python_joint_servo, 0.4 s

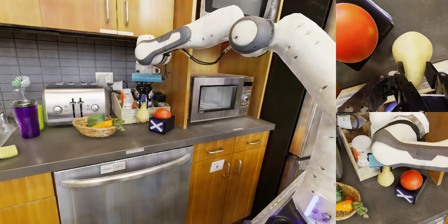R joints 12 44 3 -66 -3 112 46, 742 184 120, 4 -1 -100, 51 86 1, 35. Camera -50 658 367, 74 -60 -29, -62 -79 5
arm.servo_j([0.210, 0.765, 0.058, -1.155, -0.058, 1.955, 0.801])
arm.gripper.move(0.035)

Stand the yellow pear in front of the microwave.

arm.servo_j([0.218, 0.773, 0.053, -1.104, -0.063, 1.895, 0.811])
arm.gripper.move(0.000)
